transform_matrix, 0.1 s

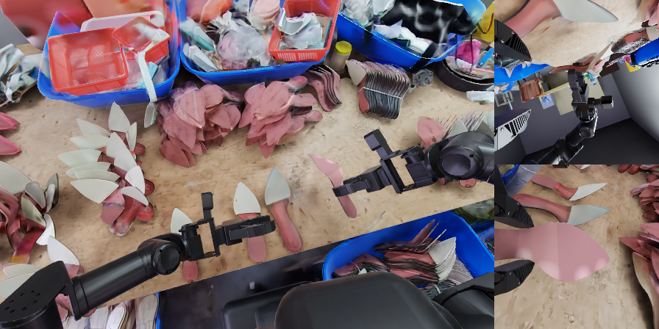R 353 -257 105, 15 56 -82, 37 -80 -47, 49. L 292 -19 141, 0 -100 -1, -39 0 92, 74. Camera 159 80 856, 41 -9 -91, -22 -97 -1
right matrix: 0.917 0.368 0.155 0.353 0.227 -0.800 0.555 -0.257 0.328 -0.474 -0.817 0.105; gripper: 0.049
left matrix: 0.921 -0.389 -0.002 0.292 -0.004 -0.004 -1.000 -0.019 0.389 0.921 -0.005 0.141; gripper: 0.074

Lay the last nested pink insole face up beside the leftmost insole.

right matrix: 0.913 0.393 0.105 0.348 0.190 -0.640 0.744 -0.210 0.360 -0.660 -0.660 0.118; gripper: 0.031
left matrix: 0.921 -0.390 -0.002 0.292 -0.003 -0.004 -1.000 -0.019 0.390 0.921 -0.005 0.141
